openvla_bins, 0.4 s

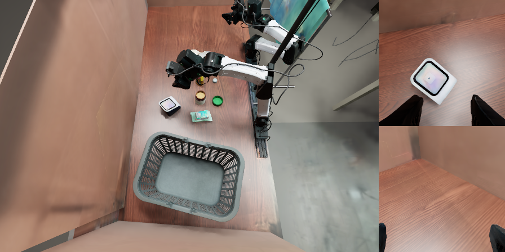R 244 -719 1155, -69 -54 48, 69 -68 25, 88. L -68 -221 907, -64 11 76, 21 -93 31, 38. Camera 1072, -1 -35 -94

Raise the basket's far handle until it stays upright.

128 128 128 128 128 128 225 100 186 90 130 121 129 41
